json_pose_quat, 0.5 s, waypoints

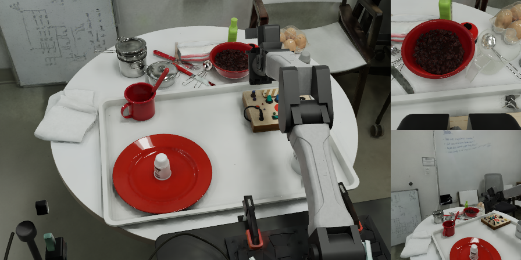R 669 -85 88, 73 -8 -67, -11 -99 0, 0. Camera -277 288 947, 67 -13 -73, -20 -98 0
{"arm": {"position": [0.669, -0.085, 0.088], "rotation": [0.023, 0.914, -0.047, 0.403], "gripper": 0.000}}

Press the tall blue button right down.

{"arm": {"position": [0.668, -0.080, 0.070], "rotation": [0.020, 0.916, -0.053, 0.398]}}
